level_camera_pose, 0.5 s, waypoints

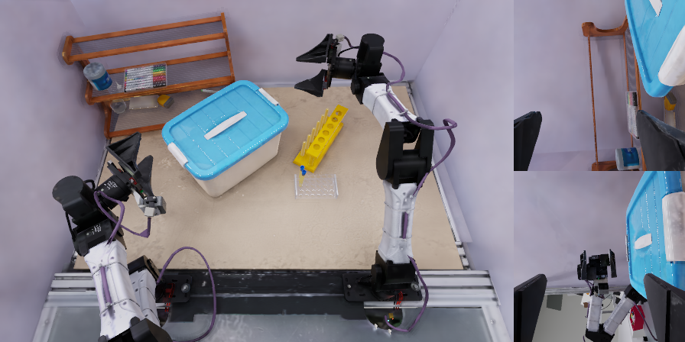R 106 617 673, -97 4 22, 3 100 -5, 89. L -282 611 412, 65 3 76, -2 100 -2, 88. Camera 898, -2 87 50, 100 2 0
R527654418403504522503600495089 L429653353565503576498600498088

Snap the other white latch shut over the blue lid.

R526653418402503522502600498088
